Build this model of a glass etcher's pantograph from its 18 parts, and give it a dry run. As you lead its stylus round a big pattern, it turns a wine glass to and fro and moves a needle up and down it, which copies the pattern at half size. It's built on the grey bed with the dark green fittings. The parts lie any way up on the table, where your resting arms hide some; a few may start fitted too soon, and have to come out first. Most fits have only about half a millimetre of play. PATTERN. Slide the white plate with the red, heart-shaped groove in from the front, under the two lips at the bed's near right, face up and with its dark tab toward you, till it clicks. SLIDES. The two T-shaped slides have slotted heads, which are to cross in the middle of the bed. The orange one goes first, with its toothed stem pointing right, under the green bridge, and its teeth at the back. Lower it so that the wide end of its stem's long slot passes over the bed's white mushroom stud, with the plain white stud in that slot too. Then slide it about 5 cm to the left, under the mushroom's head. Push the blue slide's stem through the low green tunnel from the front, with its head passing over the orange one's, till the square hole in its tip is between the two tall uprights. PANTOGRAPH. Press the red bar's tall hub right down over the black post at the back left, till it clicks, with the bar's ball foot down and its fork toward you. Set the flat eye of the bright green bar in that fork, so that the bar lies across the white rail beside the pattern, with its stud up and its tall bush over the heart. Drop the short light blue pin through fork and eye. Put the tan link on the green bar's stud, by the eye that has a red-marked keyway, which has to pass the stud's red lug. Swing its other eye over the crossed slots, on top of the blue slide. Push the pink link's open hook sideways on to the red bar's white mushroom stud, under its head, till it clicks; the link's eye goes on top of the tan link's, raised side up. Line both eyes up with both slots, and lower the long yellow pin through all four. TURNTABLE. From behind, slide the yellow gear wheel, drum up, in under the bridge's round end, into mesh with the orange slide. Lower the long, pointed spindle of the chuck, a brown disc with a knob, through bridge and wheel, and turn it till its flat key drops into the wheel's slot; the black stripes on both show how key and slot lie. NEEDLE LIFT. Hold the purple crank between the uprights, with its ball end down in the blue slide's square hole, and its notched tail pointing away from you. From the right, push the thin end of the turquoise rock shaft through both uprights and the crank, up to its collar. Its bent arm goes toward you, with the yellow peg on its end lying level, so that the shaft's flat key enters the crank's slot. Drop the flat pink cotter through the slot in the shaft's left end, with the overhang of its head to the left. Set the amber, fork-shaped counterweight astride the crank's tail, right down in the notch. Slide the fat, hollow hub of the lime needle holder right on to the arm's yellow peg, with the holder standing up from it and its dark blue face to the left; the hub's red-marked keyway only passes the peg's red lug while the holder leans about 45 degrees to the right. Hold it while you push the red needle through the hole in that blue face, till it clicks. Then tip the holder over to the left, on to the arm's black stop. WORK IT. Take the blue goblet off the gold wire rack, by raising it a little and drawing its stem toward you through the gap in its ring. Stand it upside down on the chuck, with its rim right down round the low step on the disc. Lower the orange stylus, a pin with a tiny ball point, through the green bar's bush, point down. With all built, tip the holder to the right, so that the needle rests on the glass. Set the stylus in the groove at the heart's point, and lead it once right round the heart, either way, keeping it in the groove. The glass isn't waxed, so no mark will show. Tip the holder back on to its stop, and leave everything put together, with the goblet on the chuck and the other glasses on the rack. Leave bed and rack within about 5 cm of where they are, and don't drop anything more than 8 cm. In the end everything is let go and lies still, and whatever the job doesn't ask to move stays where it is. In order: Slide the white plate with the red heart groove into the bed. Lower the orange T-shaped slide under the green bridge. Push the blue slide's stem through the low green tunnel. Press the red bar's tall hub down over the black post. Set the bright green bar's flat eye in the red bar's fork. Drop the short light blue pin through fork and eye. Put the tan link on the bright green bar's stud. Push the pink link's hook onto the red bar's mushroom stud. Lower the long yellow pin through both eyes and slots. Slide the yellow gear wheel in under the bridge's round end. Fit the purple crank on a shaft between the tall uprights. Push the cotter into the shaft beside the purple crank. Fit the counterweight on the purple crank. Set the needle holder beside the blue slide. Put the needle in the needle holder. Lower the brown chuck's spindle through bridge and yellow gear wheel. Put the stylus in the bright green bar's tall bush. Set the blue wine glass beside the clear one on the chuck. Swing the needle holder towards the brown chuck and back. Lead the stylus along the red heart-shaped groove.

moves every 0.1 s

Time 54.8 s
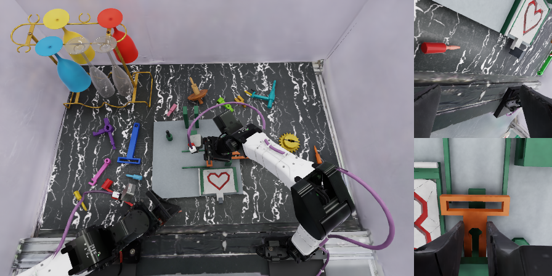C568 R506700311448585499494497600026 L471688261547573550558432545091

R492512503
R492512503
R492512502
R493512502
